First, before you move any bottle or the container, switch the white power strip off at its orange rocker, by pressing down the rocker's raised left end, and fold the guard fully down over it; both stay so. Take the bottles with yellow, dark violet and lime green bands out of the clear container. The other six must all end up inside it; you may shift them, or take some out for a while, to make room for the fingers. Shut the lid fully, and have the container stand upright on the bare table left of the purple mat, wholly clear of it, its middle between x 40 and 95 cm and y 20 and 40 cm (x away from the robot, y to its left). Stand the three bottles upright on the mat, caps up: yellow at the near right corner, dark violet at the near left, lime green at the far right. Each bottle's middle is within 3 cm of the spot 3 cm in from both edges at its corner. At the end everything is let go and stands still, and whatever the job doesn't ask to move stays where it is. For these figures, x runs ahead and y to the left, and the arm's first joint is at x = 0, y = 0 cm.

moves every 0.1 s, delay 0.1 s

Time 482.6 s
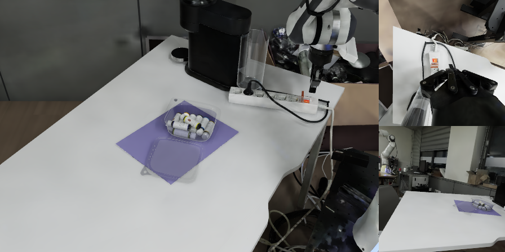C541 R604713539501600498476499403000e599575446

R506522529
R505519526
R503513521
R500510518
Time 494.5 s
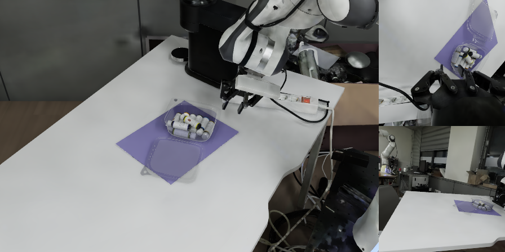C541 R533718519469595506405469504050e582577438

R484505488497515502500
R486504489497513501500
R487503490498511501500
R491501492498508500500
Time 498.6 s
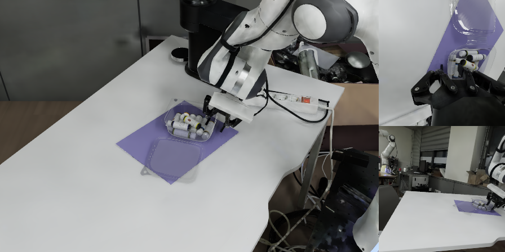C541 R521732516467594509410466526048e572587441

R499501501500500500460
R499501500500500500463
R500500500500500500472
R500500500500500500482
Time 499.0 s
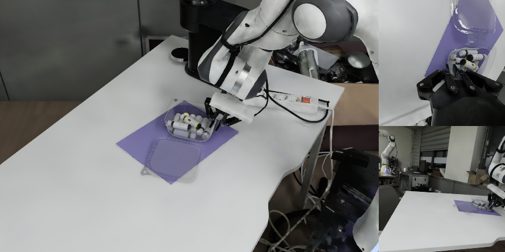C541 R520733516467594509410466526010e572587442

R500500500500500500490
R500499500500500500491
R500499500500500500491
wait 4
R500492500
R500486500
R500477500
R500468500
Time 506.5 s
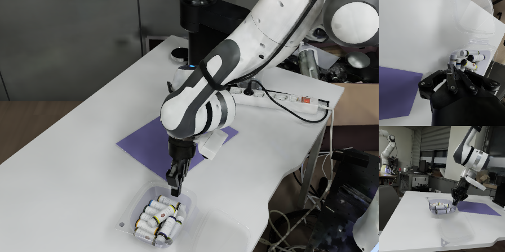C541 R490724432490595469472468410010e570577420

R496516481497488500491
R498518486498491500491
R499515490498493500491
R499514493498495500491
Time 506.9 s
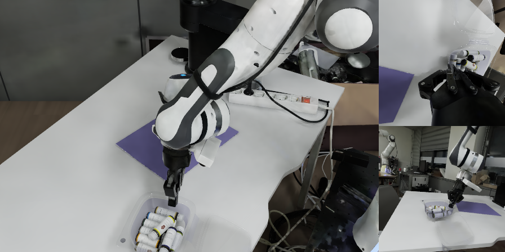C541 R489728429492594468477467408010e568579420

R499512494498496500491
R499511495499497501491
R499511495499497501491
R499508495499497501491
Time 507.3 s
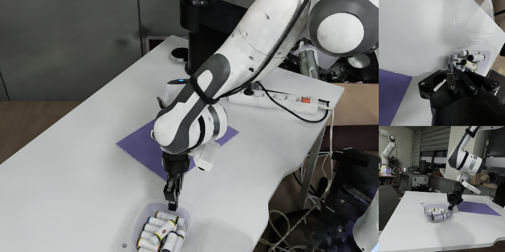C541 R489731429494594467477467408010e566581420

R498508495499497502491
R498509495499497502491
R498507495499497502491
R498505495499498502491
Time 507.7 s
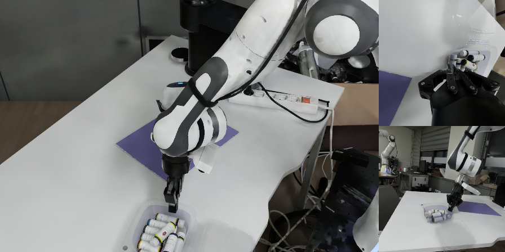C541 R489733429494594468478467408010e565583421

R498503495
R498502495
R499501495
R499502495
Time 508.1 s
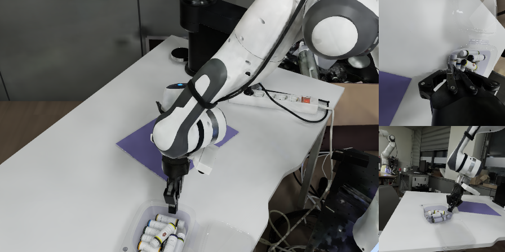C541 R489733429494594468479467408010e564583421

R499501496
R500501497
hold
hold
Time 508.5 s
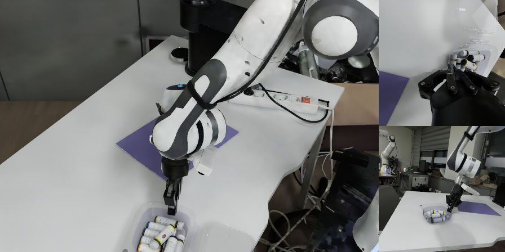C541 R489733428493594467480466408010e564583421

hold
hold
hold
hold
R501500499500500499536
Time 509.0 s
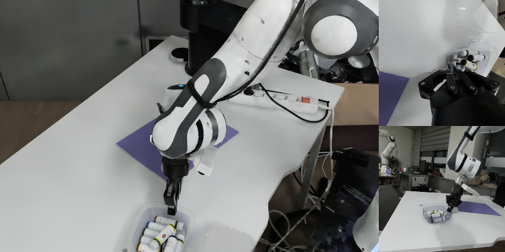C541 R489733428493594466480466408010e564583421

R501500500500500499536
R501500500500500499535
R502500500500500499525
R502500501500500499517
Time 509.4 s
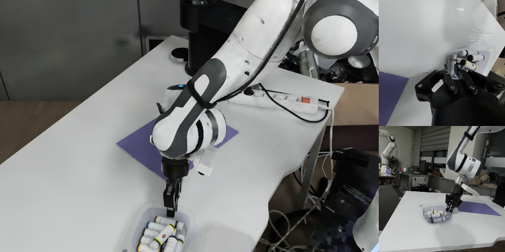C541 R489733428493594466480466408042e564583421

R502500501500500499508
hold
hold
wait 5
R502489504
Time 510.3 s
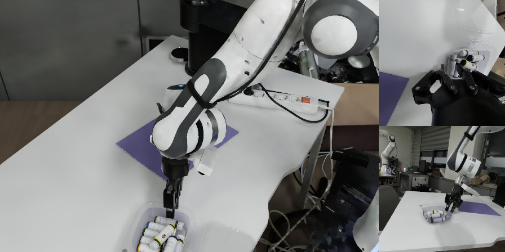C541 R489733428493594466480465408046e565583421

R502478507
R501464510502505500500
R500453510504509500500
R501462502507515499489
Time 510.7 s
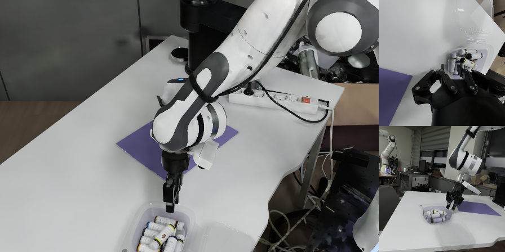C541 R488725432491594468474467409045e568579419

R502475492509520498489
R503489485511523498491
R502498484513524498500
R501502486514525499500
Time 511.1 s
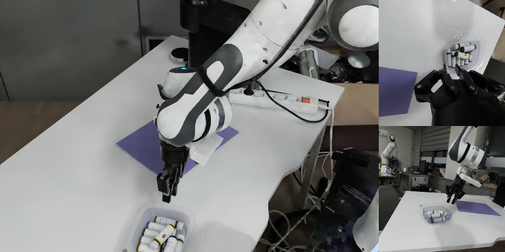C541 R487720429488597477456474414034e571575414

R500501488513525499500
R499499490513525500500
R498498491513525500500
R497497491513525500500
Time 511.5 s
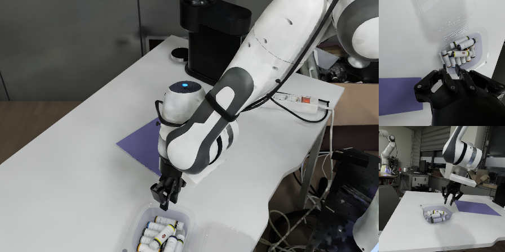C541 R486721425488599492434486426034e571574405

R497497489513525501500
R496498489512525501500
R495499488512525501500
R494501490512525501500
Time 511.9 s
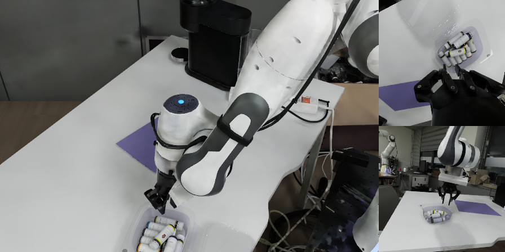C541 R486720421489599506417495445034e571574395

R493504490513525500500
R494506491513524499500
R491506491513524499500
R489506491513524499500
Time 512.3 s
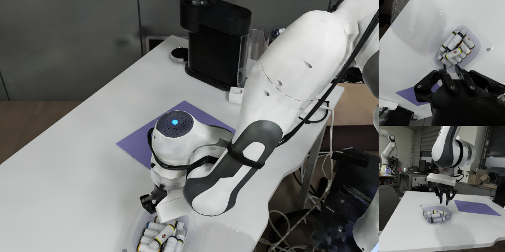C541 R486720416494598519405500469034e572576384

R487505492513524499500
R487505492514524499500
R486505492514524498500
R486505492514524498500
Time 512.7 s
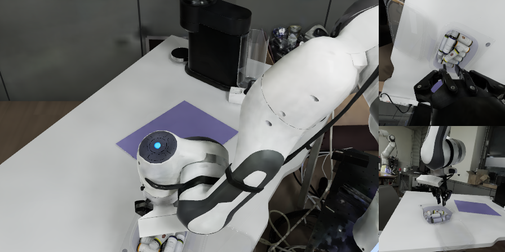C541 R485720412504595531400505499034e570582372

R486505492514524498500
R485505491515524499500
R486506490514523499500
R486506488514523499500
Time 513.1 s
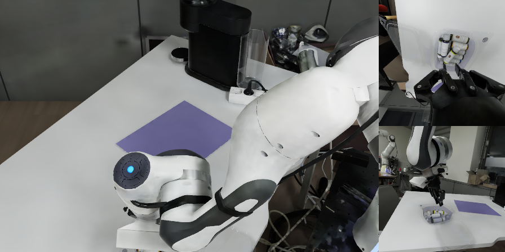C541 R484719409516590540403506525034e568589364

R486507488512522499500
R487508490509516499500
R487508491508515499500
R489508490507515499500
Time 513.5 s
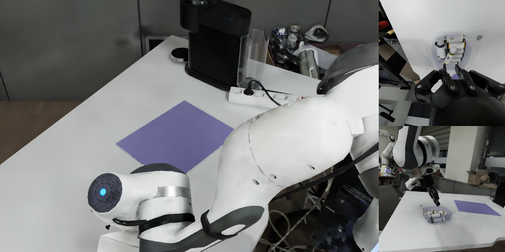C541 R483719407524586545409504542034e565595360

R489508489507515499500
R489509489506514500500
R489510489506513500500
R490511492503509500500
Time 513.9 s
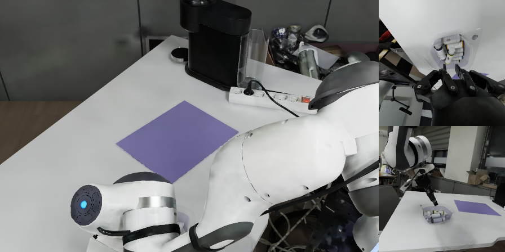C541 R482719405532583547417500556034e563601357

R491511494501505499500
R492511496
R493510496
R494509495
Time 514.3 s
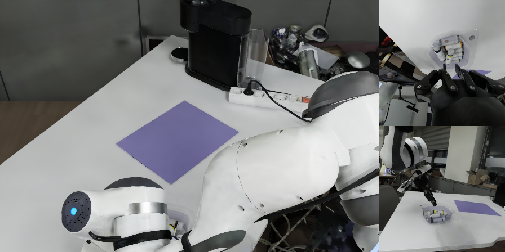C541 R481719405534581547420499559034e561604357

R495509494
R496509495
R497507497
R499505498
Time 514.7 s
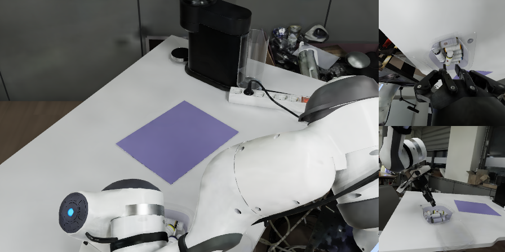C541 R480721404534582547420499560034e560605357

R500503499
hold
hold
R500498499
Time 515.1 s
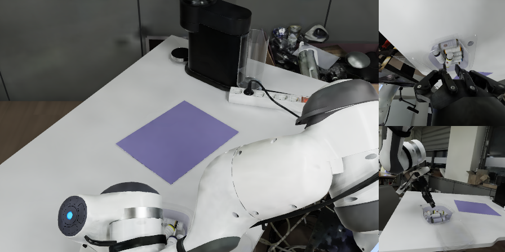C541 R480722404535582546420500560034e560607357

R501498499
R501498499
R502499499
R502499499
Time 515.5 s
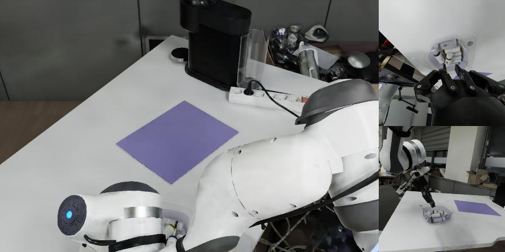C541 R480722404535582546420501559034e559607357

R502499499
R502499499
R502505500
R502511501500502501500
R502521502500503501500
R501528505501504501500
R501530508502504501500
R499530511503503502500
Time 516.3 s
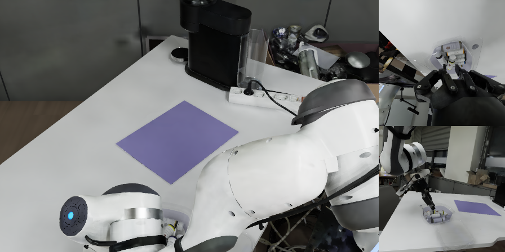C541 R482727403538582543421504562034e558608358

R497527511503502503500
R496523511503501504500
R497519508503501503500
R499518506503501503500
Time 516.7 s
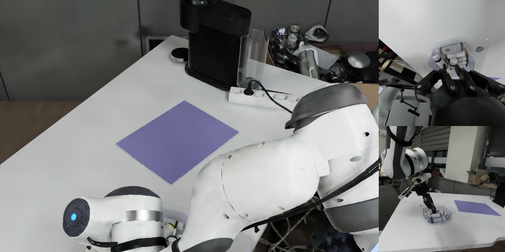C541 R482730405537582543422503562034e557610358

R500517505503501502500
R500516505503501502500
R500516505503501502500
R500515505503501502500
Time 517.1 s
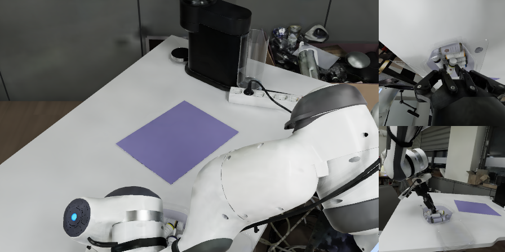C541 R482731406537582543422502562034e556611358

R501514504503501502500
R500509503
R501504501501500500466
R501501500501500500466
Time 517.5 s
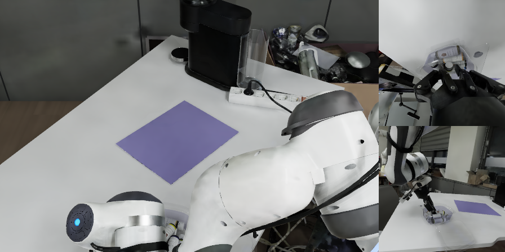C541 R482734407536582544422500563032e556612358

R502499500500500500468
R503499499500500499477
R503499499500500499477
R503499499500500499477
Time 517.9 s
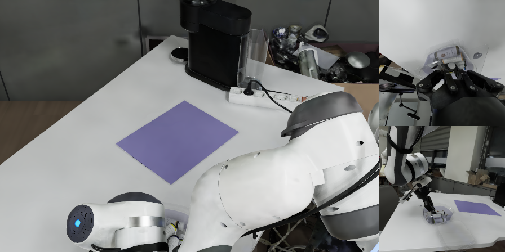C541 R481734407536582545422500563023e556612358

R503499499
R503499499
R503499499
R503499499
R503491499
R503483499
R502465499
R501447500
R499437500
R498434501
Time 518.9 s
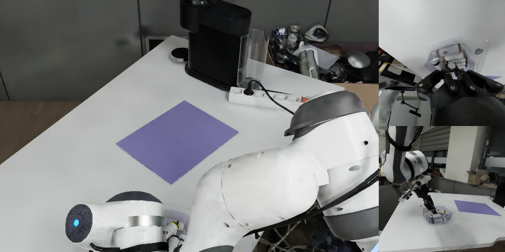C541 R482729406537581545423500564023e558610357

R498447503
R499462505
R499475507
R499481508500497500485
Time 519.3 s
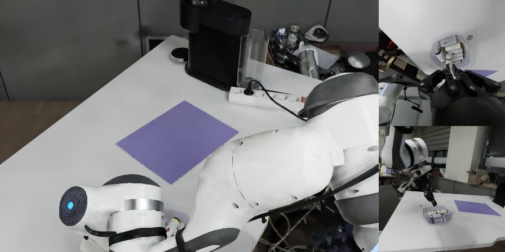C541 R483720405537582543424501565006e560604358

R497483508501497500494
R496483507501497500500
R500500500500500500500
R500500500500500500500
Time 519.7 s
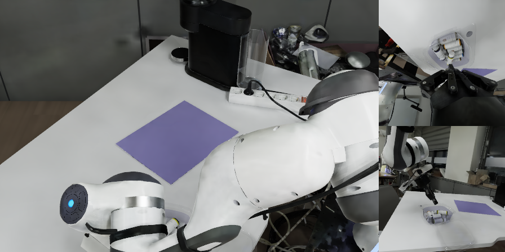C541 R482718406537581545423500564000e561603358

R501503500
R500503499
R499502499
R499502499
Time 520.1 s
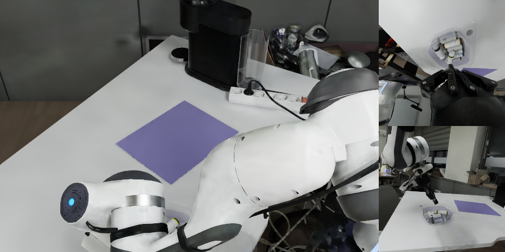C541 R483718406537581545423500564000e561603358

R499502499
R498505501500500500534
R497507504500500500534
R496508506500501501531
R495510508500501501522
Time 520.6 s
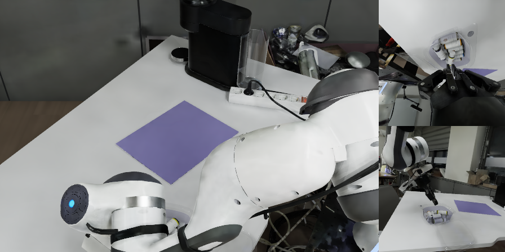C541 R483719406538581544423501564026e560603358

R494511510500501501513
R493513510
R492512508
R491510506
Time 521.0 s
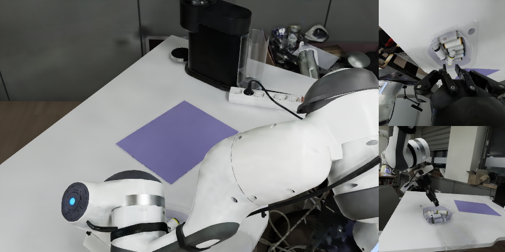C541 R484720408539581544424502565035e560603359

R491509504
R490507503
R490507502
R492506502
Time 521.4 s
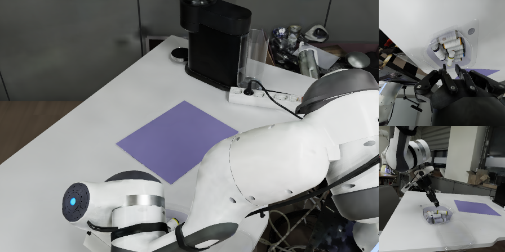C541 R483721408538581544423501564035e559604359

R494505502
R496503501
R498502499
R499500498
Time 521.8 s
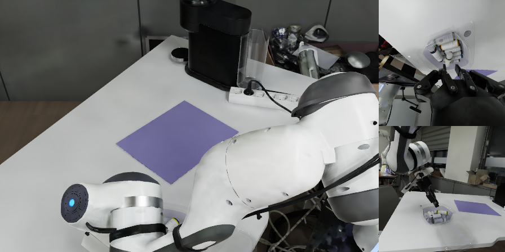C541 R481722409537581545423500564035e558606359

R500500498
R501500498
R502500499
hold
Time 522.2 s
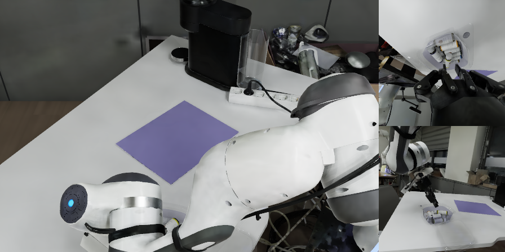C541 R481722409537582544423500564035e558606359

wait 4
R503509502
R505518503500499500500
R507528506
R507534509
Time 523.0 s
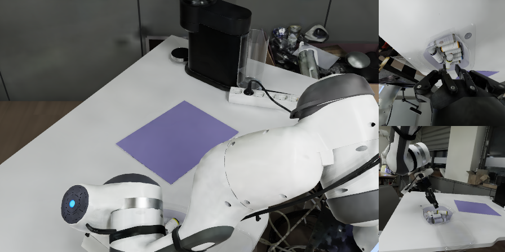C541 R482725409537582544423500564035e558607359

R507531510
R506526511
R503515507
R502508503
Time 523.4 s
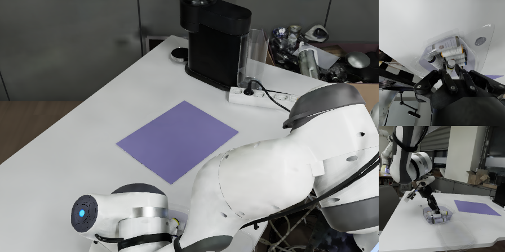C541 R484733412537581545423500564035e556610359

R503505501
R503504500
R503504500
R503504500
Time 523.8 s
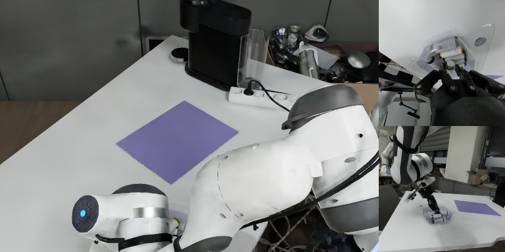C541 R484733412536582545423500564035e556611359

R504504500
R504503500
R504503500499500499466
R504502500499500499466
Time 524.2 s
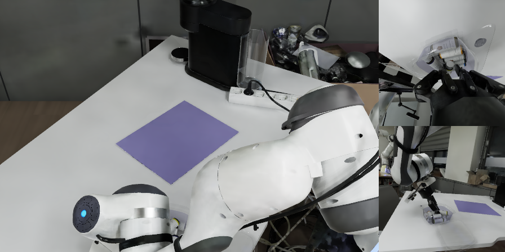C541 R484734412536582545422500563028e556611359

R504502500499500499469
R501499500500500500476
R501499500500500500477
R501499500500500500477
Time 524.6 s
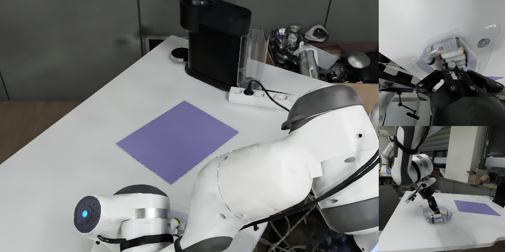C541 R484734412536582544423500563023e556610359

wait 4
R501491500
R501483500
R501465500
R499448499
R498439499
R497436499
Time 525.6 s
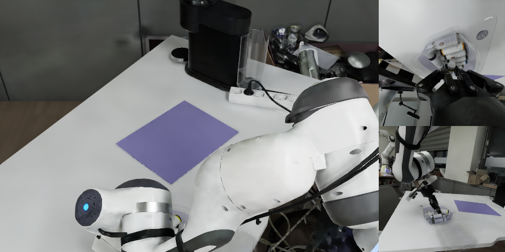C541 R485728412537583543423501564023e558606360

R498450499
R499465501
R499476503503499499490
R498482504504498499490
